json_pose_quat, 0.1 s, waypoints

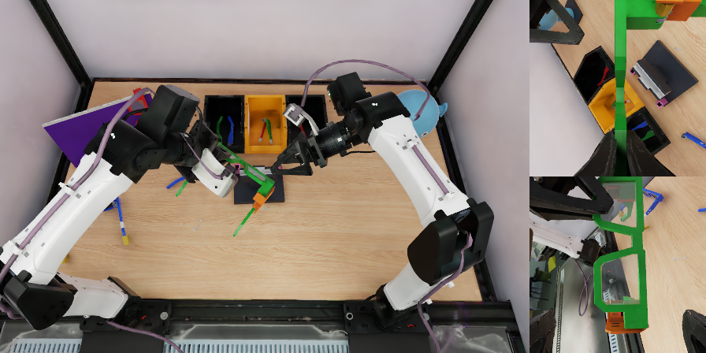R 245 -45 307, -20 88 -44, 71 -18 -68, 84. L 257 68 314, 37 -55 -75, -52 54 -66, 7. Camera -164 -6 964, 50 -1 -87, 0 -100 1
{"right": {"position": [0.245, -0.045, 0.307], "rotation": [0.515, -0.757, -0.382, -0.125], "gripper": 0.084}, "left": {"position": [0.257, 0.068, 0.314], "rotation": [0.083, -0.328, 0.875, -0.346], "gripper": 0.007}}

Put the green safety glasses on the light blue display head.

{"right": {"position": [0.245, -0.046, 0.310], "rotation": [0.518, -0.756, -0.381, -0.127], "gripper": 0.083}, "left": {"position": [0.256, 0.067, 0.314], "rotation": [0.086, -0.325, 0.874, -0.351], "gripper": 0.000}}
